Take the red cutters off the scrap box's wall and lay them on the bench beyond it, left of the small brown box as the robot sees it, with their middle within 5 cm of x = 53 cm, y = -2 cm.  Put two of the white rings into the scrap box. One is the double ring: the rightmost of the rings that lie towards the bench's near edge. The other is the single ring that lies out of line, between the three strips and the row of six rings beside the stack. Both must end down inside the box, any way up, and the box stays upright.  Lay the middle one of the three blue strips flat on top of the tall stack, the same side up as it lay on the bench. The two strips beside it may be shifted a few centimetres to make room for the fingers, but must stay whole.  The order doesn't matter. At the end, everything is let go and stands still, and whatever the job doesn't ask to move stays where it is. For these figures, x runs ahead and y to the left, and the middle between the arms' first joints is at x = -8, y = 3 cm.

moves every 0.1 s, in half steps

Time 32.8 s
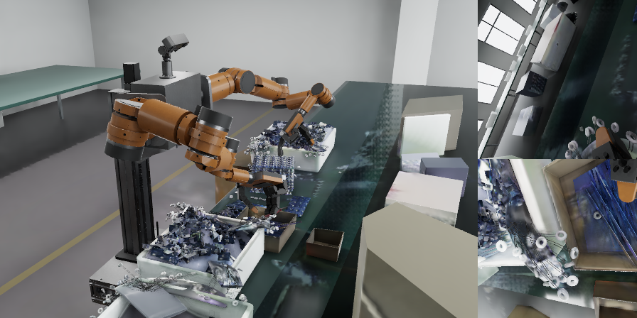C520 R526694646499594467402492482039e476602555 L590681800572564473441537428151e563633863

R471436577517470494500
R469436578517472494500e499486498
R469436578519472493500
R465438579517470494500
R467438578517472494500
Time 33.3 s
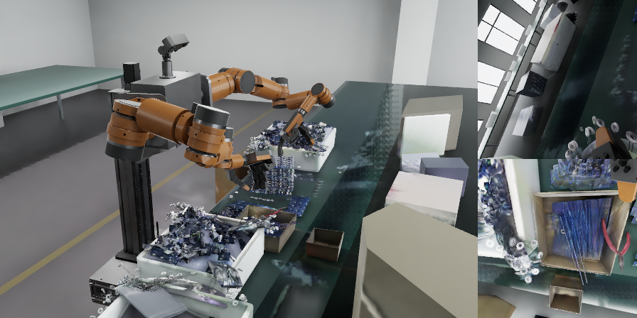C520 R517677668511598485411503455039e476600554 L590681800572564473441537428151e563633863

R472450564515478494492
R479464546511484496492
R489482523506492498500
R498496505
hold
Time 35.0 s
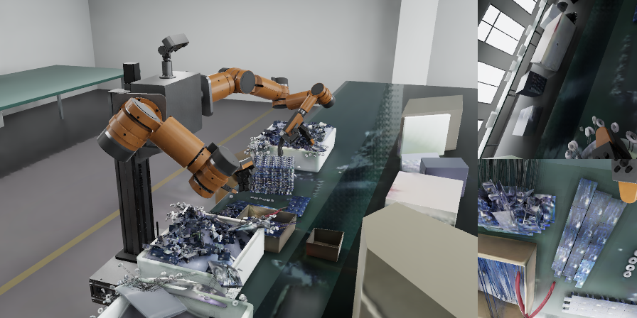C520 R504705718518598492417510445030e474642594 L590681800572564473441537428151e563633863

R430548592502502506500e445562587
R442532568501502504500e454542566
R464518541e470522541
R485506516e488508515
R497502503
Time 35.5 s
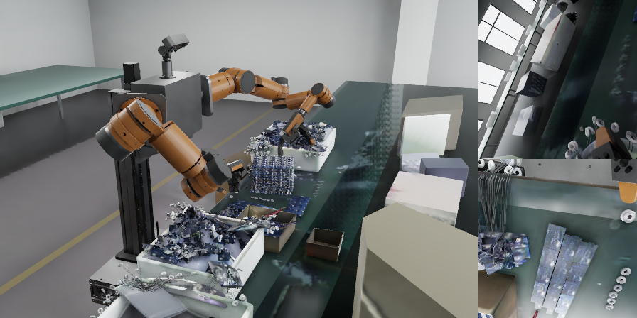C520 R492712733515599493416509446030e465652609 L590681800572564473441537428151e563633863

hold
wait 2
R511508502e495504504
R528526500e484514508
R527532498e480516510
R512518498e489508506
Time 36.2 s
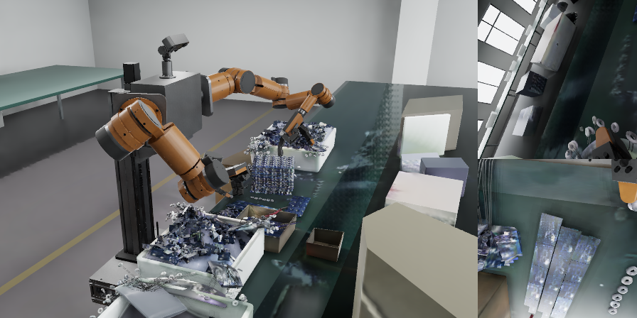C520 R497717733515599493416509447030e462654610 L590681800572564473441537428151e563633863

R502504499
hold
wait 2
R500502500
R500504500
R500504500
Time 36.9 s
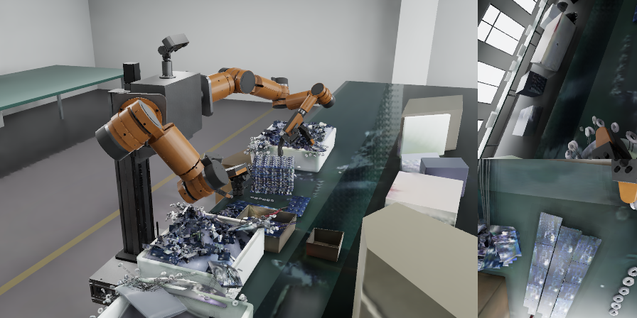C520 R497718733515599493416509447030e461655610 L590681800572564473441537428151e563633863

R500504500
R500506500
R500500500
R500500500
hold
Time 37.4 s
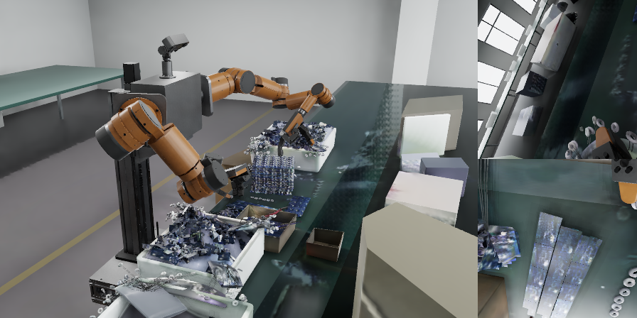C520 R497718733515599493416509447030e461655610 L590681800572564473441537428151e563633863

hold
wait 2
R500502500500500500492
R500504500500500500492
R500504500500500500492
R500502500500500500494
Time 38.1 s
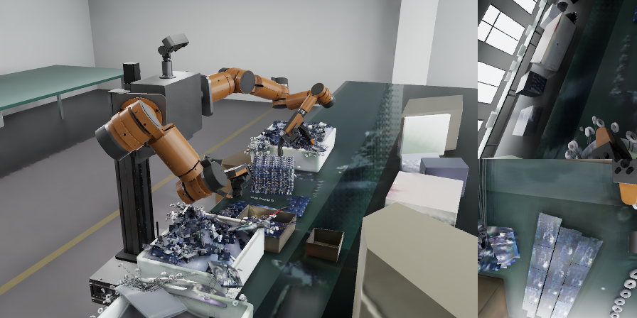C520 R497719733515599493416509447015e461655610 L590681800572564473441537428151e563633863

R500498500
R500494500
R500474500
R500454500
R511442466496504500500
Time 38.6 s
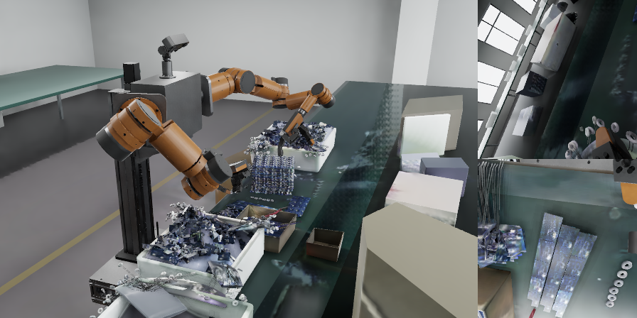C520 R497712732514599492415508448014e467649608 L590681800572564473441537428151e563633863

R522436434494510500500
R528436426492512501500
R528436426492512503500
R530434427494510500500e540432447
R532436424492510501500
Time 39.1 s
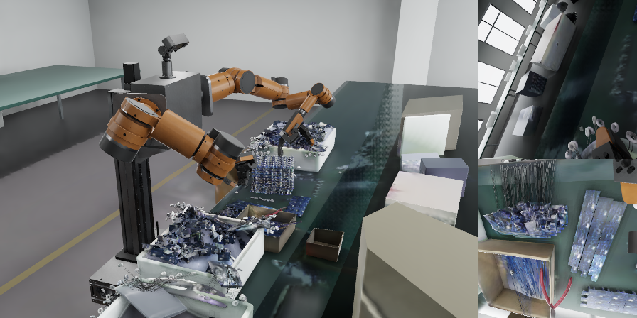C520 R503696714511598484410503456014e480632596 L590681800572564473441537428151e563633863

R532436426492512503500
R532436426494512500500
R532436426494512500500
R533436428492512503500
R535434427492512501500
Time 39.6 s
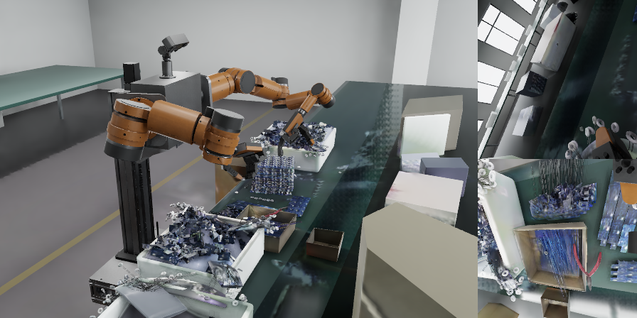C520 R511680694505597476406497466014e486610583 L590681800572564473441537428151e563633863

R534434425494512500500
R529448440496510500500
R524460455496508500500e494434477
R511480479e497458491
R505494496
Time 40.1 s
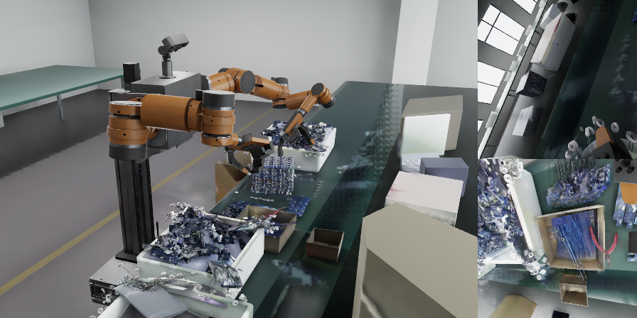C520 R517668680503596471403495474014e485594575 L590681800572564473441537428151e563633863

hold
hold
R512514487501504502500e498510490
R538558447499514503500e491538469
R558612393495524504500e481568447
R552648353489528506500e469582435
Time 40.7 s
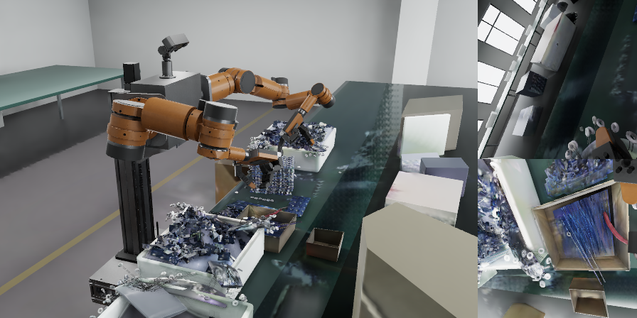C520 R526684664498595469401493487014e483602568 L590681800572564473441537428151e563633863

R532662333483528506500e460584434
R506642349483524506500e458568445
R493592400489514504500e470540466
R494536460494504502500e488514485
R499508492
